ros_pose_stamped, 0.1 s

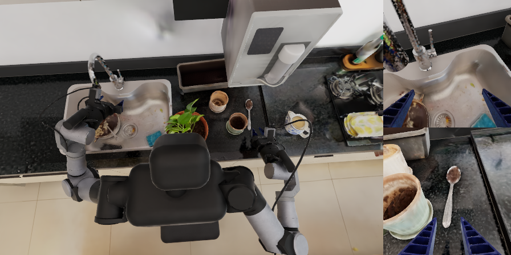R 278 -413 81, 87 6 -48, 2 -100 -9, 36. L 443 310 201, 79 -23 -56, -28 -96 -1, 103. Camera -6 -50 1058, 31 -2 -95, -7 -100 0
right_pose: {position: {x: 0.2781, y: -0.4128, z: 0.0808}, orientation: {x: -0.860, y: 0.011, z: -0.508, w: 0.043}}
right_gripper: {position: 0.0358}
left_pose: {position: {x: 0.4429, y: 0.3099, z: 0.2006}, orientation: {x: 0.874, y: -0.130, z: 0.463, w: 0.063}}
left_gripper: {position: 0.1034}

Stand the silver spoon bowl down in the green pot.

right_pose: {position: {x: 0.2777, y: -0.4113, z: 0.0803}, orientation: {x: -0.859, y: 0.015, z: -0.509, w: 0.044}}
right_gripper: {position: 0.0363}
